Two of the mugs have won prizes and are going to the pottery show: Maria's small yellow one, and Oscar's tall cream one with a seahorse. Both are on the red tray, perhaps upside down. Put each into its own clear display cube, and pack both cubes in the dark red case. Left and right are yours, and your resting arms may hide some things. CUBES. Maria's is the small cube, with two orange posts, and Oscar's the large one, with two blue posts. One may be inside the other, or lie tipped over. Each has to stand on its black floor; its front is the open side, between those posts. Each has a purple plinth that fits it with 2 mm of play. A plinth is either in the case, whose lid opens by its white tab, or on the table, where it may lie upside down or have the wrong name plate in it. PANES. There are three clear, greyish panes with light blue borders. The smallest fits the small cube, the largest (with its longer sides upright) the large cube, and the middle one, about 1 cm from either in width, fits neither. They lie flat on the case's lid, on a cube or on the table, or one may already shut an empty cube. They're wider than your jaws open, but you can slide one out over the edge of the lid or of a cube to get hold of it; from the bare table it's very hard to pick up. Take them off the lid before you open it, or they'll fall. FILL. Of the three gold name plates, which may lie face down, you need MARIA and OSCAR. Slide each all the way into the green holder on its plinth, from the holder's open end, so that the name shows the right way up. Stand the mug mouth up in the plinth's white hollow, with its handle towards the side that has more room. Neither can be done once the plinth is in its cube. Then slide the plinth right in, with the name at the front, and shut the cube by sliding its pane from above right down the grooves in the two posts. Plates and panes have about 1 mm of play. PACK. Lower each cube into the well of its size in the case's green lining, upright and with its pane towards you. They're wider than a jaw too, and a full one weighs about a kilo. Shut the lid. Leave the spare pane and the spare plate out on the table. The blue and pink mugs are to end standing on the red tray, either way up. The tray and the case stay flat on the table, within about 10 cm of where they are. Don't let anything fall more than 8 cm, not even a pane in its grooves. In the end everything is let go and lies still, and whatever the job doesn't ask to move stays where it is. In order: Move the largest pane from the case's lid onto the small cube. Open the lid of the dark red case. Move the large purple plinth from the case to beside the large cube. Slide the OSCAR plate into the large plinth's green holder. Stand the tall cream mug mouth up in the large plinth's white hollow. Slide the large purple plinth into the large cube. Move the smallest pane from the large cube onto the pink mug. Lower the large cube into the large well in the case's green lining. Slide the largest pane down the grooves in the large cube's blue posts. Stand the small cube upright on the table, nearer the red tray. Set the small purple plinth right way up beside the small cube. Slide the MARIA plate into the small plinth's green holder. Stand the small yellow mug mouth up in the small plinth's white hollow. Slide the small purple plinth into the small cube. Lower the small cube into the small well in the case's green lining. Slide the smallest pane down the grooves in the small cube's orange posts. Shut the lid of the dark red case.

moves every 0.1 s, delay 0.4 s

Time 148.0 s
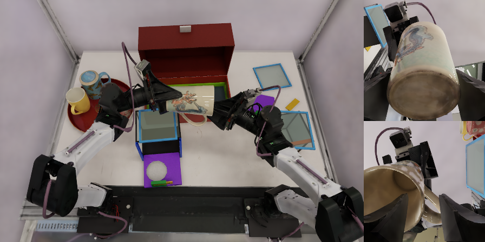C561 R518671358419498558492599492045 L497660363596494527499402479081

R501496503503501500500
R501497502
hold
hold
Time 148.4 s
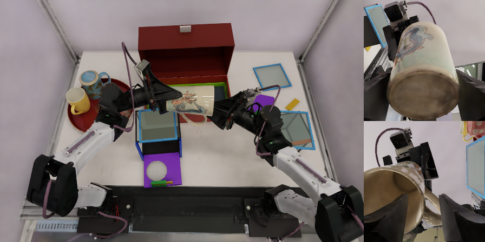C561 R518671359419498558492599493045 L497660363596494527499402479081

hold
R500502500
hold
hold
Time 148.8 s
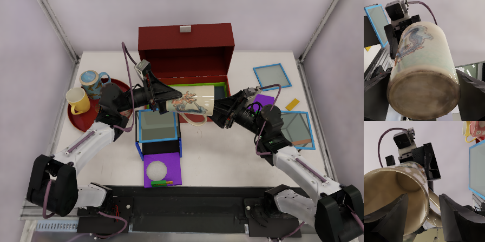C561 R518669359419496558491599495045 L497660363596494527499402479081

hold
hold
hold
R500501500499500500460
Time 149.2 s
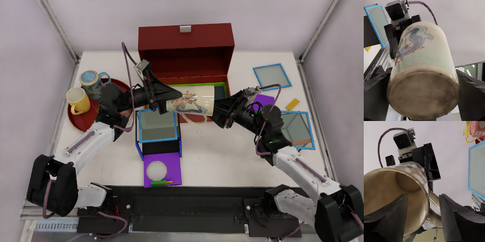C561 R518669359419496559492600495045 L497660363596494527499402479081

R500501500499500500460
R500501500499500500467
R500498499500500501495
R500498499501500501495
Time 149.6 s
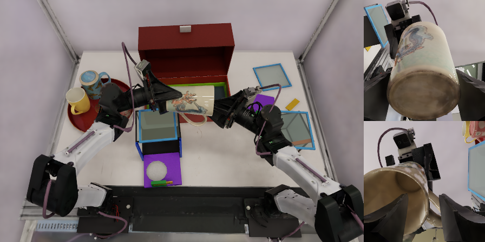C561 R518670359419496559492600496040 L497660363596494527499402479081

R500498499501500501495
R501498500
R501498500
R501498500
R500498499
R500498499
R500498499
R500498499
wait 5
R500498499
hold
hold
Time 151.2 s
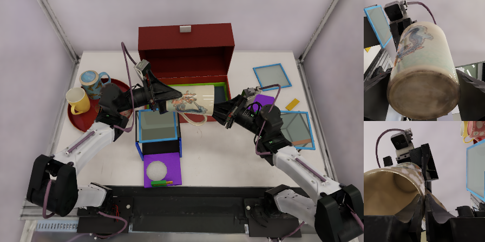C561 R518670359419497559493600495006 L497659363596493527499402478081

hold
hold
hold
hold
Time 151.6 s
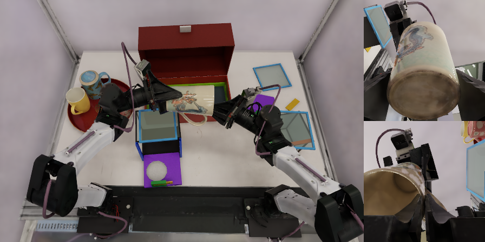C561 R518670359419497559492600495006 L497660363596493527499402478081

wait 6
L500501500499501500514
L500501500499501501506
L500501500499501501506
R500498500
R500497500
R500497500
R500496500 L500498500
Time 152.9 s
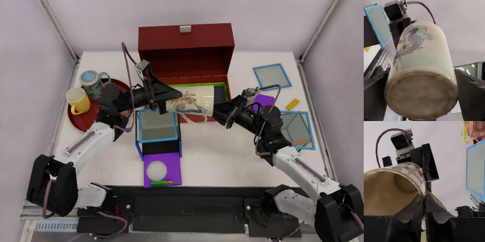C561 R518671359419497559493600495006 L497660363596494526499402479085

R500496500 L500497500
R500497500 L500497500
R500497500 L500497500
R500497500 L500497500
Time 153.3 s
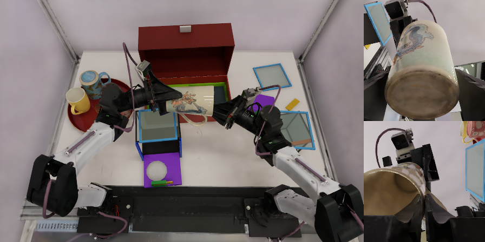C561 R518671359419497559493600495006 L497660363597494526500402481086

R500497500 L500497501
R500497500 L500497500
R500497500
R500497500
R500497500
R500497500
R500497500
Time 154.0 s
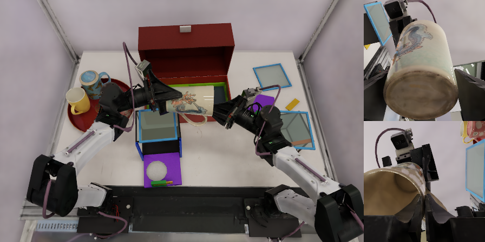C561 R518671359419497559493600495006 L497660363597494525499402480086

R500497500
R499497500
R499498499
R499497499
R500497500
R500498500
R500498500
R500497500 L494500494501500500500
R500496500500500501495 L489501488503501500500
R500496500 L483504480
L479509475
R501503501 L477518471497502502500
R501504502 L477523470494503503500
R501504502 L473531471492502506500
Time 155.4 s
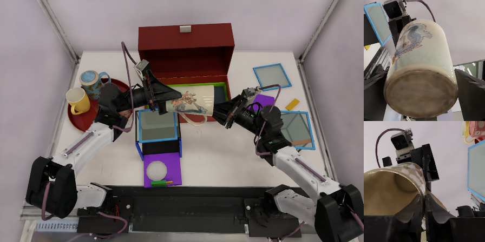C561 R518669359419495558491600496006 L495658361596493526499403477086

R500504501 L469539474490500510500
R500504501 L467535482491498515500
R501504501 L468529489494497518500
R501504502 L470526495496497520500
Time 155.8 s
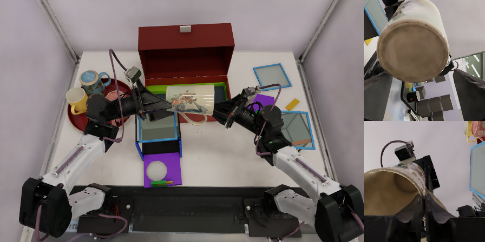C561 R518669359419495558491600496006 L489658352597492524499404472086

R501503501 L471522497497497520500
L470525499498496521500
L469529499497495522500
R500503500499500499495 L465530498498494524500
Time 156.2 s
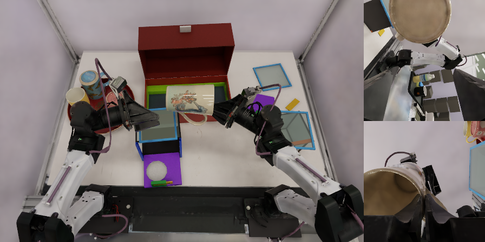C561 R518669359419496558491600495006 L477661346595505530514405471086

R500506500 L462530497499493525500
R496512493498497492495 L453530498502491530500
R492517485497495486495 L447529497505490535500
R486521476500492475495 L438526499509489540500
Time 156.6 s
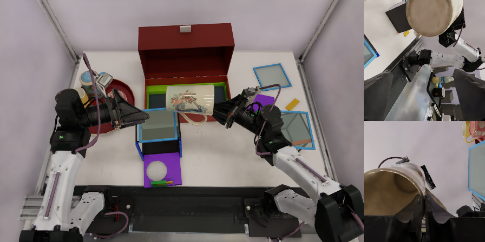C561 R518670359419496559492600495006 L469661348590518539532411467086

R481520470503489467495 L433524500512489543500
R475521464508485459495 L430521500513488545500
R474526461510482452495 L429517501514488546500
R475530459511481448495 L434516504512489542500
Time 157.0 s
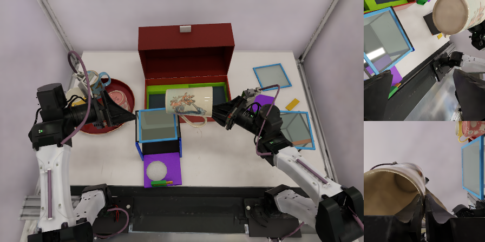C561 R518672358419503558498600492006 L454663350576538553560428465086

R477534459512480446495 L438515506512489538500
R479537463512481445495 L452515507507492527500
R482537465513481445495 L463517509503494518500
R482538473514482445495 L476518509499497509500
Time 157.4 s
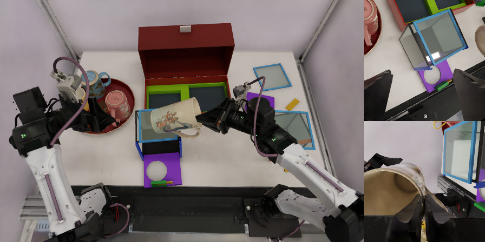C561 R509671348417525549531595504006 L434665350545553571589468468086

R482538480515482446495 L485516509497498504500
R480542492516484448495 L491515508496499500500
R479546501517485449495 L493514507496499499500
R481548507515487458495 L495514507496500498500
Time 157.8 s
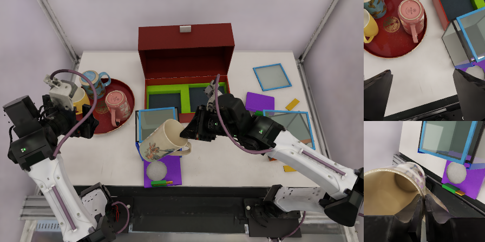C561 R497674336427556539567569526006 L422665350523554581596499474086

R485548509513489466495 L496513506497500497500
R498543509508492477495 L497512505497500497500
R505536508505495486495 L498508503
R509523506503496492495 L500502502
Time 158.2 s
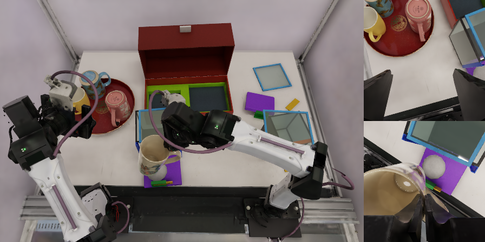C561 R483682332450577539583530547006 L420666350520555581597503475086

R509519503502497494495
R511515501501497493495 L502499500
R512512500500498493495 L502499499
R513512500500498493495 L502499499
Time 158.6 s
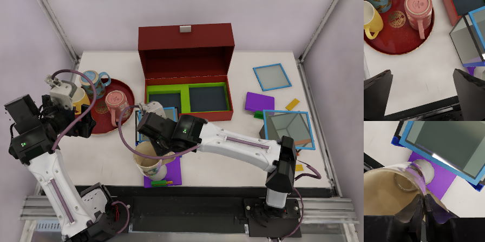C561 R478692334461581543583512554006 L418669352520558579597500475086

R514512500500498493495 L502499499
R513512500500498493495 L503499499
R512509500500499494495 L502500499
R508503500500499497495 L502500499
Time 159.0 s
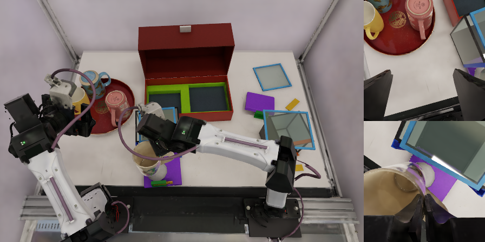C561 R477693335460581543583512555006 L418670352520558579597500475086

R506500500
R505500499
R504498498
R502497498
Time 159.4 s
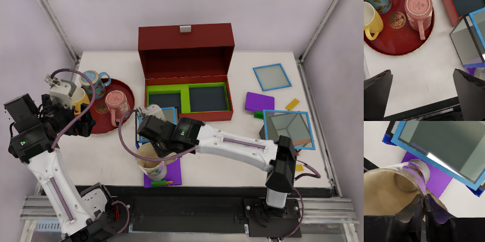C561 R479696335463582543582508556006 L418669352521557579597499475086

R501497498
R500498498
hold
hold
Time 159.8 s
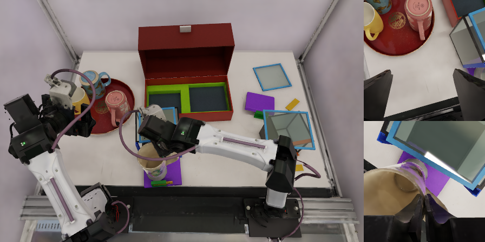C561 R480697335464583543582506557006 L418669352521557579597500475086

hold
hold
hold
R498506499501504500495
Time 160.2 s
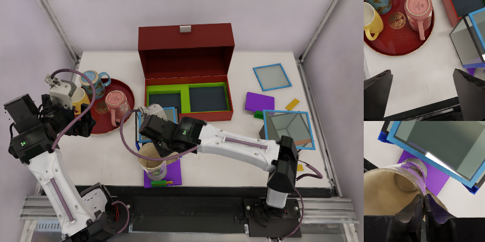C561 R480696335464583543582507557006 L418669352521557579597500475086

R497511500503507501495
R497517500503507501495
R496520501502506502495
R493518502502504503495
R491513504502503505495
R490507504503503505495
R491506504502502505495
R492505504502502504495
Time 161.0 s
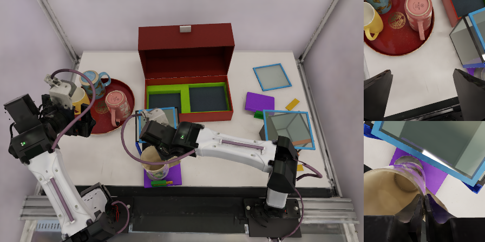C561 R482702334469584544585503553006 L418669352521557579597499475086

R493506503502502504495
R494504502502502503495
R495505503501501503495
R497508504
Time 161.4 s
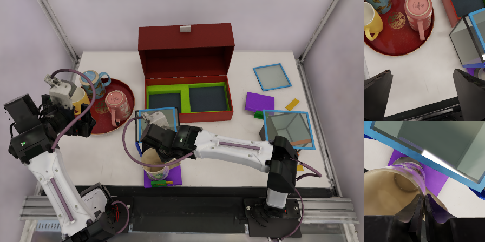C561 R481707335468584545585504553006 L418669352521557579597499475086

R498510504500501501495
R497511502
R496510503
R496510503
